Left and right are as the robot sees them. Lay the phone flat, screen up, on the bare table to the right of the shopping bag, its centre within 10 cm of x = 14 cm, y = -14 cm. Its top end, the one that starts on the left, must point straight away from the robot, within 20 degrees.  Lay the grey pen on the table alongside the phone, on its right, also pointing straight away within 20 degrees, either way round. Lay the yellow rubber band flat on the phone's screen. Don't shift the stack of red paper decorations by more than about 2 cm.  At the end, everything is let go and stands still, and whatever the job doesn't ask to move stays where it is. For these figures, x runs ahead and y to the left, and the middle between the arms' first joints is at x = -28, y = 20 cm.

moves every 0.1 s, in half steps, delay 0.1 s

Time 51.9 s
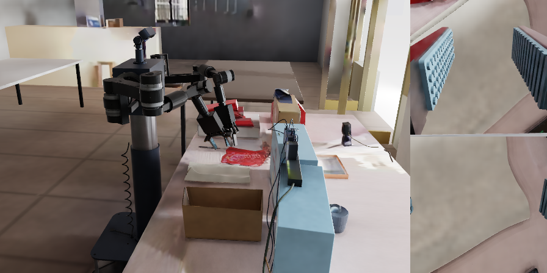C520 R521677684544587520585466459082 L531683711523596482575471441041

L497498528503510500500
L495500526502510501500
L494502528503510502500
L494502528503512502500
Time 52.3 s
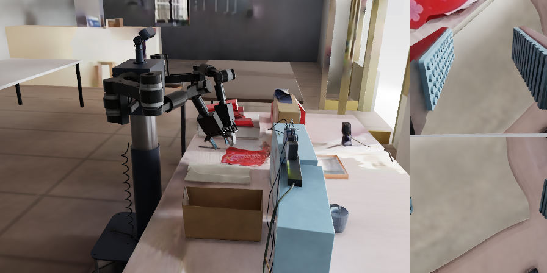C520 R521677684544587520585466459082 L530683716521596482571472435041

L494502528502512501500
L496502529502510501500
L494502528503510502500
L492502527503510502500
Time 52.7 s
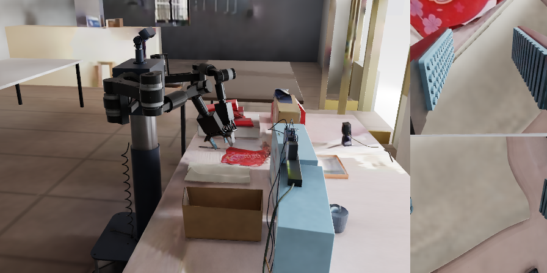C520 R521677684544587520585466459082 L529683722518597482565474428041

L492502527504510501500
L492504527504512501500
L492504527502512501500
L494504528502510501500
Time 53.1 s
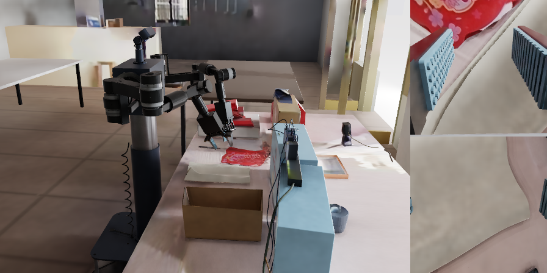C520 R521677684544587520585466459082 L528684728516597484558477422041

L494504525503510502500
L491504526503510502500
L492506527503510502500
L492506527503512502500
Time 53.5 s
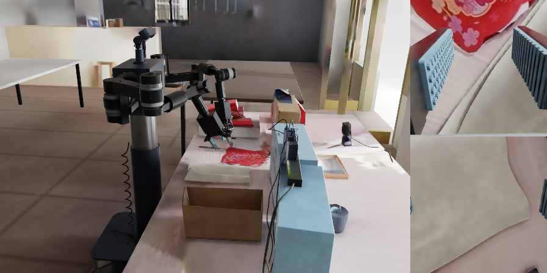C520 R521677684544587520585466459082 L526685734513598484552480417041

L491506526502512501500
L491506526503510500500
L491506528504510501500
L495504516502506501500
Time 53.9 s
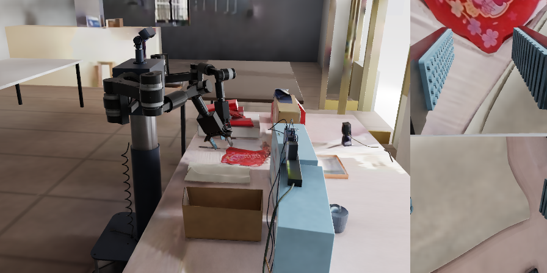C520 R521677684544587520585466459082 L524686739511598485544482412041

L494504515502506501500
L490506523503510502500
L491508526503510502500
L491508526502510501500
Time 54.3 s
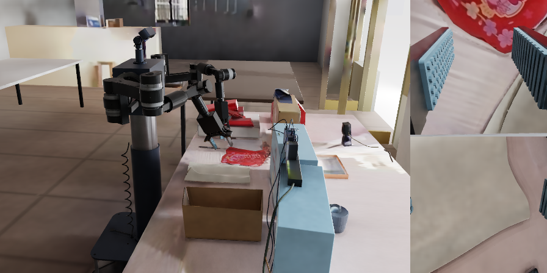C520 R521677684544587520585466459082 L522687744509599487538485409041

L491508526502512501500
L491508526503512502500
L495506514502506501500
L495506514503506500500
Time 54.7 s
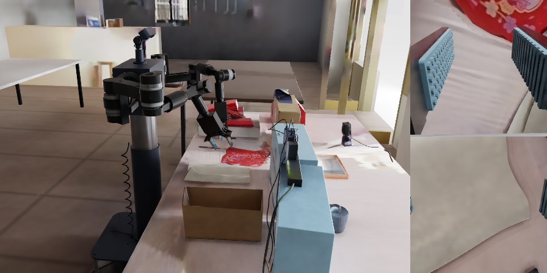C520 R521677684544587520585466459082 L520689748507599488531486406041

L492510521503510500500
L491512526503510502500
L492510527503510502500
L492510524502512501500
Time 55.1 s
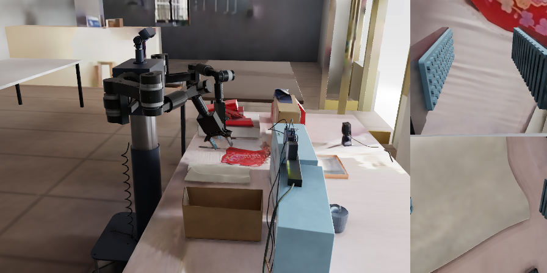C520 R521677684544587520585466459082 L518691753505599490523489403041

L491510526503512502500
L491512526503510502500
L490514523502510501500
L492514524504510501500
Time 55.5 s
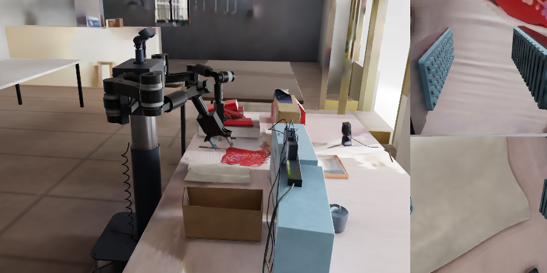C520 R521677684544587520585466459082 L516693758503600491515491402041

L492514524504510501500
L490514523503512502500
L492514524503512502500
L495508514
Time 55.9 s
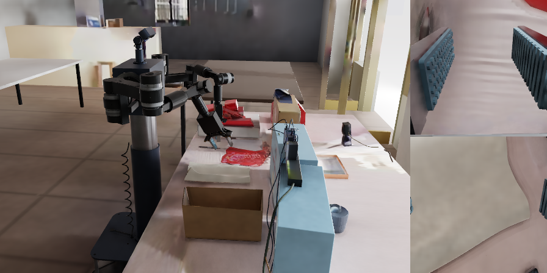C520 R521677684544587520585466459082 L515696763501600493507493400041

L495508514502506501500
L493514520502510501500
L493518522502510501500
L494516521503510500500
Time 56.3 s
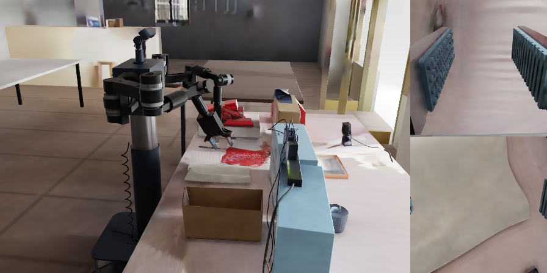C520 R521677684544587520585466459082 L513698767500600495501495400041

L496514519504508501500
L495512516503508502500
L494512515502508501500
L495512514502508501500
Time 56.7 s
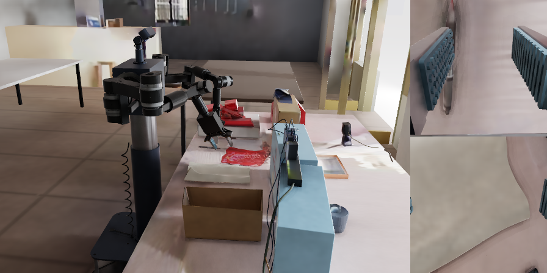C520 R521677684544587520585466459082 L512702771499600497493497400041

L499510512502506501500
L497510510502504501500
L497510510502506501500
L498508509
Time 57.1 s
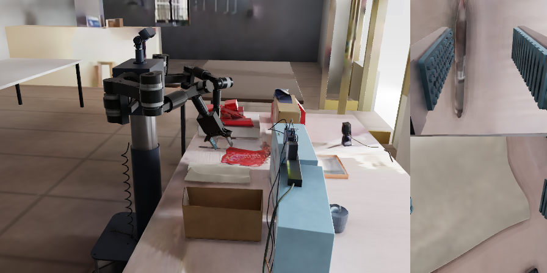C520 R521677684544587520585466459082 L511704772498600498489498401041

L500508507500504500500
L498508506
L498506506502504501500
L499504504
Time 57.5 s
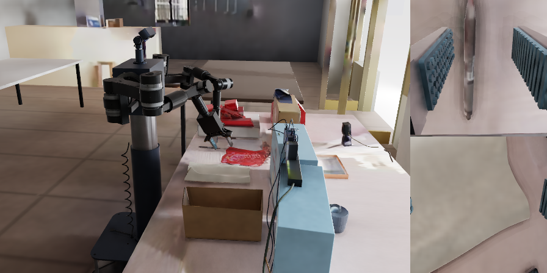C520 R521677684544587520585466459082 L511705774497600499486499401041

L499506504501502498500
L499506504501504498500
L501504506
L499504504
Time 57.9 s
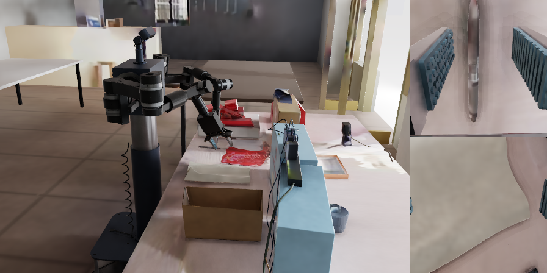C520 R521677684544587520585466459082 L511706775498600500484499401041

L499504504502502501500
L499502504
L499502504
L498504503500502500500
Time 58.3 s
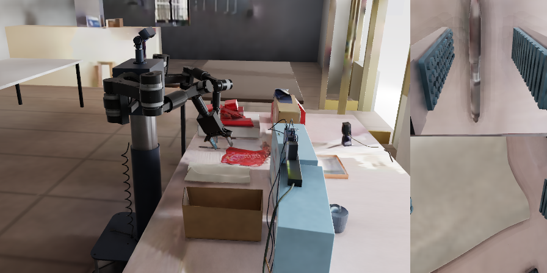C520 R521677684544587520585466459082 L510707776498600500482500402041

L498504503
L499504504500504500500
L500504503
L500504503
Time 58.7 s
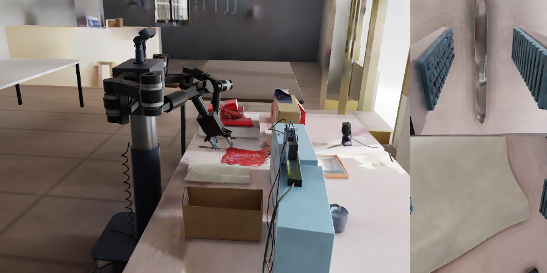C520 R521677684544587520585466459082 L510708777497600501481500402041

L499504504502502501500
hold
hold
hold
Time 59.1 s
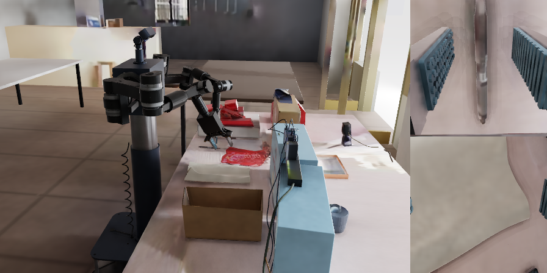C520 R521677684544587520585466459082 L510708777497600501479500402041

hold
L500502500500500500481
L500504500500500500481
L500504500500500500489
L500504500500500500505
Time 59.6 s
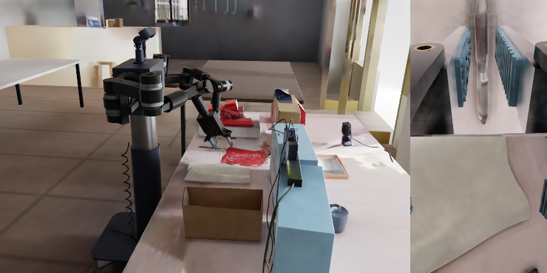C520 R521677684544587520585466459082 L510709777497600501479500402018

L499504502
L499506502
L500506500
L500504500
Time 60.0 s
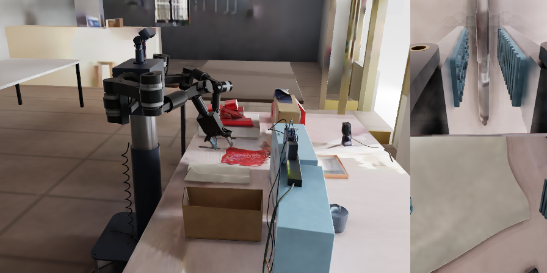C520 R521677684544587520585466459082 L509710777497600501479501402021

L498504499
L498504499
L499504502
L499504502
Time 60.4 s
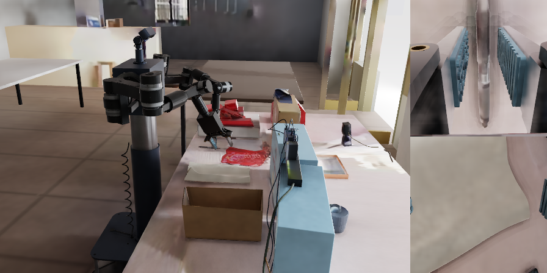C520 R521677684544587520585466459082 L509710777497600501479501402021

L500506500500498500500
L500506500
L499504502
L500504500
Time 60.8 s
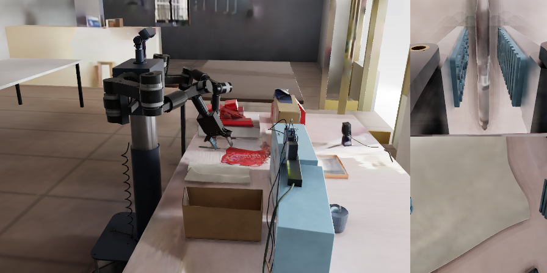C520 R521677684544587520585466459082 L509711777497600501480501402021

L498506499
L500506500
L500504500
L499504502
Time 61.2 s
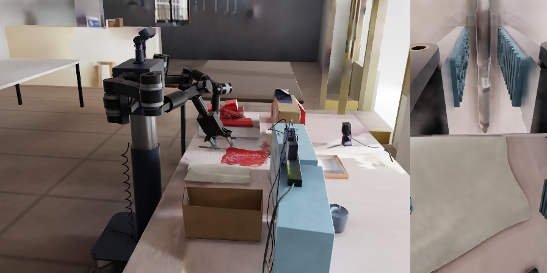C520 R521677684544587520585466459082 L509712778497600501480501402021

hold
L500504500
L500504500
L500504500
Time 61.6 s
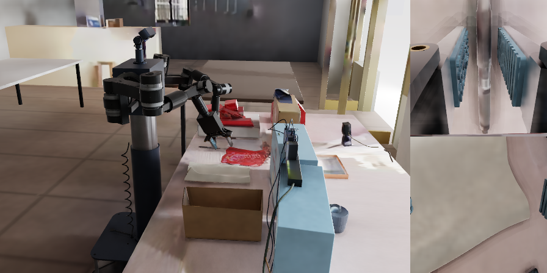C520 R521677684544587520585466459082 L509713778497600501480501402021

hold
L500502500
hold
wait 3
L500502500500498500488
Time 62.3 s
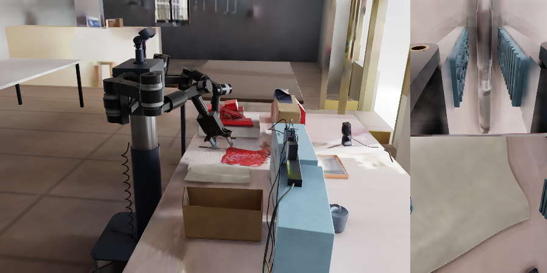C520 R521677684544587520585466459082 L509714778497600501480501402021

L500502500500498500488
L500500500500500500492
hold
hold
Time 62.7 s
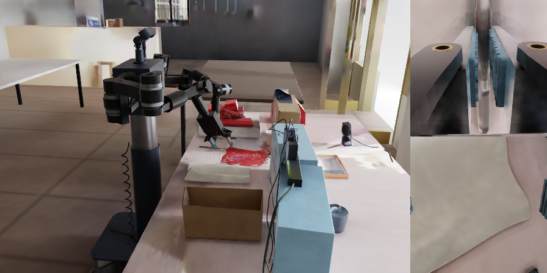C520 R521677684544587520585466459082 L509714778497600501480501402008

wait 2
L500496500
L500492500
L498486499
L501478498
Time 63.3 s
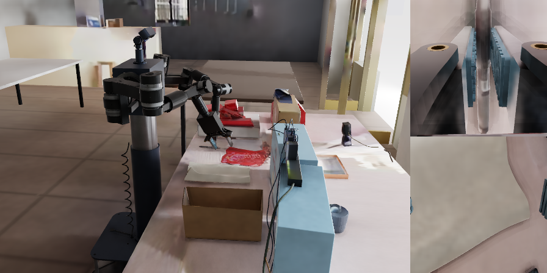C520 R521677684544587520585466459082 L509713778497600501481501402010

L500486500
L500496500
hold
hold
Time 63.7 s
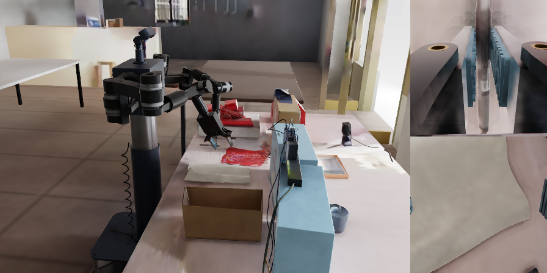C520 R521677684544587520585466459082 L510711778497600501481501402010

hold
L502472494
L505446486
L519428467
L530420450
L518452469
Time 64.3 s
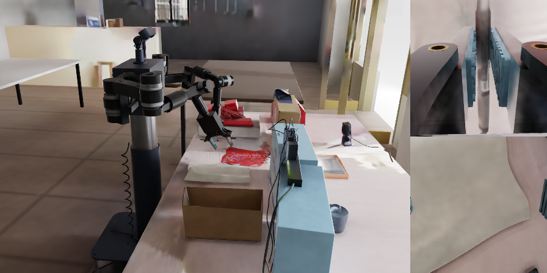C520 R521677684544587520585466459082 L512699773497600501481501402010

L503488492
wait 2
L502500497
L507500490498494499500
L513498480500488497500
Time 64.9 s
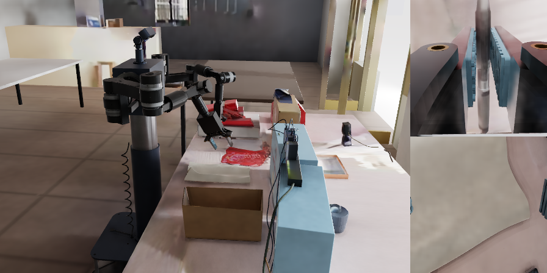C520 R521677684544587520585466459082 L514695770497600501482500402010

L518498469499482494500
L523498460498478493500
L527496453498474493500
L530494443496470492500
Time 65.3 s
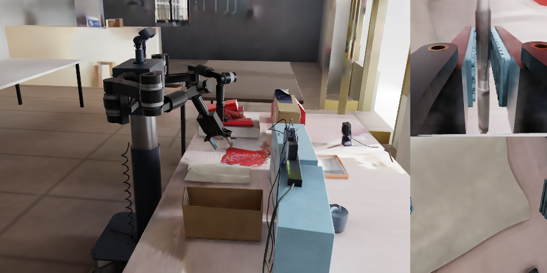C520 R521677684544587520585466459082 L518694761501600500500500400010

L532494434494466491500
L530494430494466491500
L530490423493464490500
L529488417490460490500
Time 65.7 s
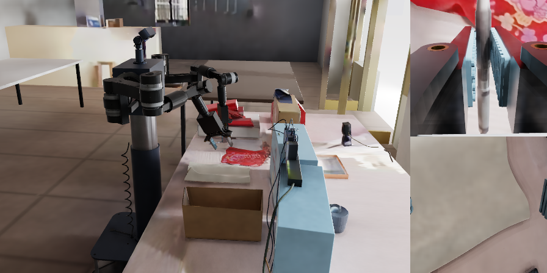C520 R521677684544587520585466459082 L525693749508600497525495403010

L525490416489462492500
L522488414489462492500
L517486410488462493500
L512486414486462492500
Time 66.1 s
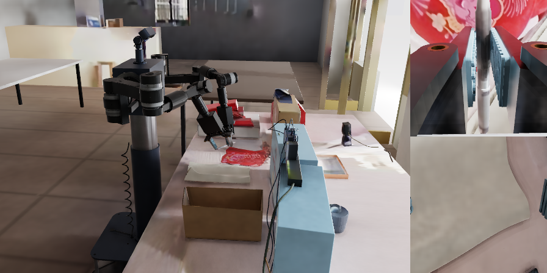C520 R521677684544587520585466459082 L530690731516598492553485417010

L508486416485464494500
L505486419485466496500
L502486424486468495500
L498488429488472496500
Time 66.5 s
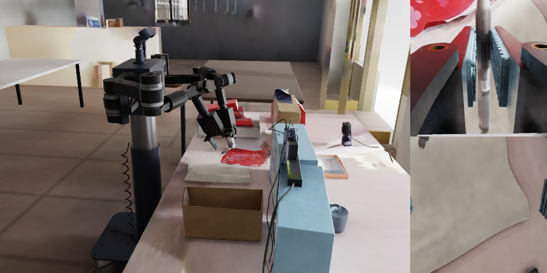C520 R521677684544587520585466459082 L532687713524596487574474438010

L497490438488476499500
L498490446488480499500
L497492458491484498500
L495494469494488498500
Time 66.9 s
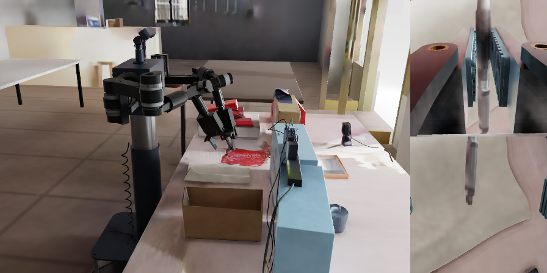C520 R521677684544587520585466459082 L532685701528595484583468455010

L496496482497496498500
L499498494
hold
hold
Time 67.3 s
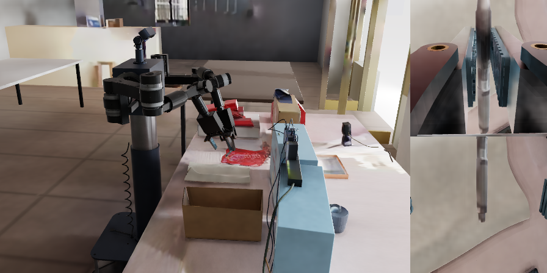C520 R521677684544587520585466459082 L532685697529594483585466459010

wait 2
R502500501500500500460 L497494500
R500500500500500500460 L493488502
R500500500500498500460 L493486502499498502500
R501500498500500500471 L493486502
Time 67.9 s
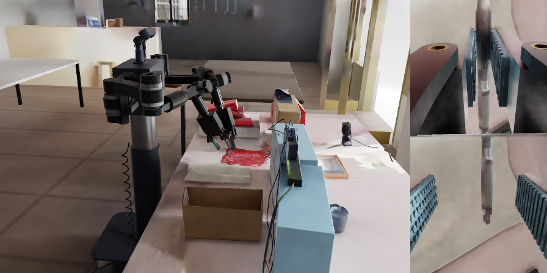C520 R521677685544587520585466460045 L532683697530594482585465460010

R500500500500500500491 L496488502
L496490502
L498494503
L498494503
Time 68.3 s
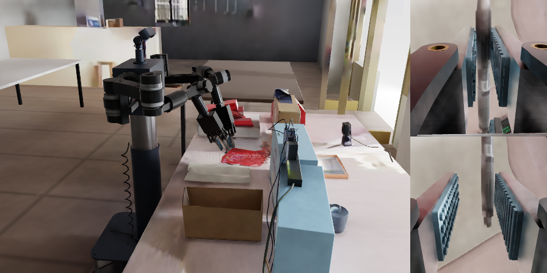C520 R521677685544587520585466460025 L531681698529594482585466460010

L496492502
L497492500
L497494500
L496496502
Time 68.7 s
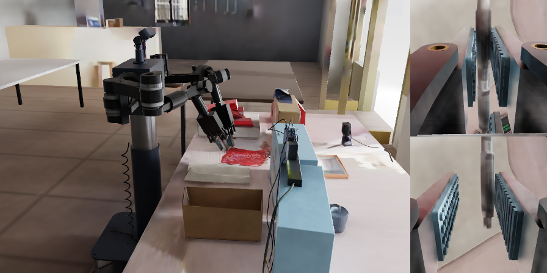C520 R521677685544587520585466460025 L530679698529594482585466460010

L497496500
L499496502
L499496502
L499494502
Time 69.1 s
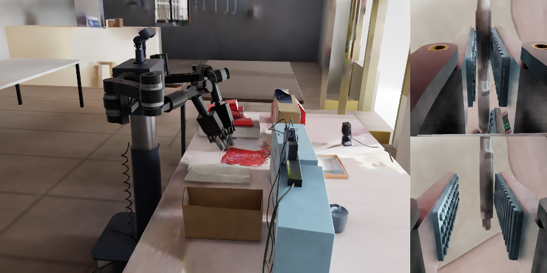C520 R521677685544587520585466460025 L530678698529594482585466460010

L497494500
L497496500
hold
L499498502
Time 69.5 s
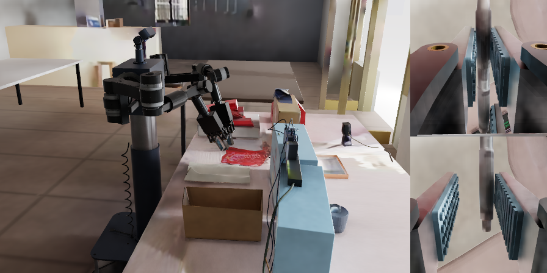C520 R521677685544587520585466460025 L529677698529594482585466460010

L499496502
L499496502
L499494502
L499496502
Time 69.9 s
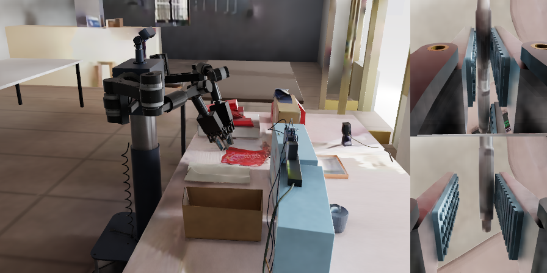C520 R521677685544587520585466460025 L529676699529594482585466460010

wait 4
R503500500
R504498498
R504498498
R506500499
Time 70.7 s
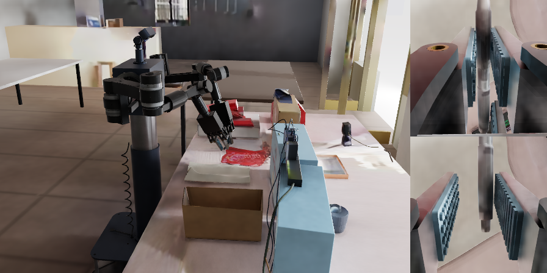C520 R521677685544587520585466460025 L529676699529594482585466460010

R506500499
R504500498
hold
hold
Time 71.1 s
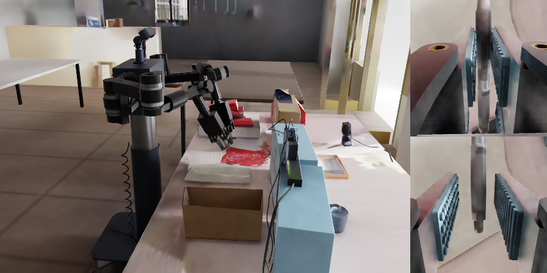C520 R522677684544587520585466460025 L529676699529594482585466460010

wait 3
R500500500500500500483
R500500500500500500483
R500500500500500500489
hold
